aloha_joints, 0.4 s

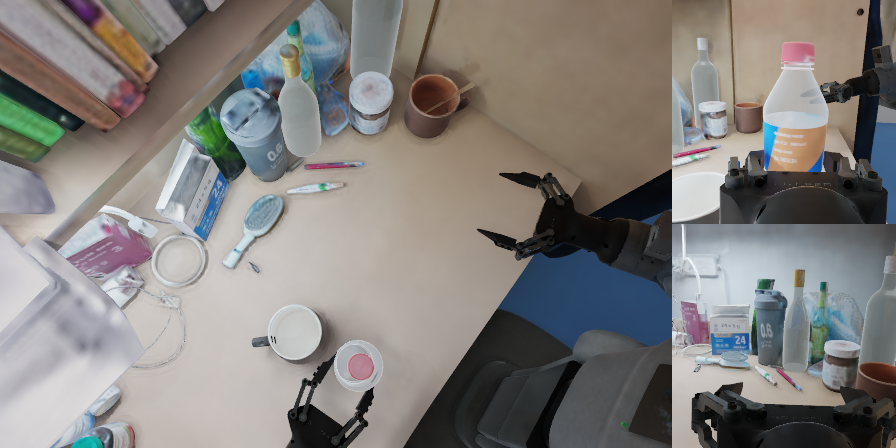R joints -124 79 35 135 9 7 -4, 306 -206 147, 96 16 -23, 16 -99 -1, 103. L joints 53 -24 5 -94 -52 -19 65, 338 124 143, 3 -99 -16, -100 -3 0, 61. Camera 367 127 800, 17 -24 -96, -82 -57 -1
[0.917, -0.424, 0.087, -1.647, -0.904, -0.332, 1.131, 0.59, -2.156, 1.373, 0.603, 2.350, 0.161, 0.128, -0.066, 1.00]

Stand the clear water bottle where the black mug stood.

[0.914, -0.391, 0.073, -1.678, -0.931, -0.311, 1.128, 0.46, -2.156, 1.373, 0.603, 2.350, 0.161, 0.128, -0.066, 1.00]
